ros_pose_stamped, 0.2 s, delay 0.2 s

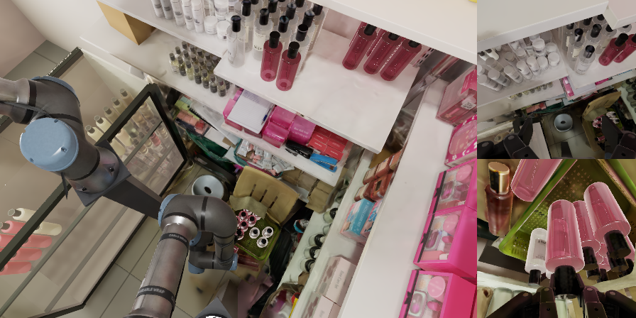R 265 -96 -723, 60 -35 -72, 50 87 0, 28. L 371 365 302, 46 0 -89, 1 -100 1, 88. Camera 189 -182 645, 23 28 -93, 77 -64 0
right_pose: {position: {x: 0.2654, y: -0.0960, z: -0.7230}, orientation: {x: 0.240, y: 0.896, z: -0.098, w: 0.360}}
right_gripper: {position: 0.0280}
left_pose: {position: {x: 0.3705, y: 0.3651, z: 0.3023}, orientation: {x: 0.972, y: 0.008, z: 0.235, w: 0.002}}
left_gripper: {position: 0.0876}

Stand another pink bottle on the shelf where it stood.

right_pose: {position: {x: 0.2669, y: -0.0947, z: -0.6869}, orientation: {x: 0.240, y: 0.896, z: -0.096, w: 0.362}}
right_gripper: {position: 0.0004}
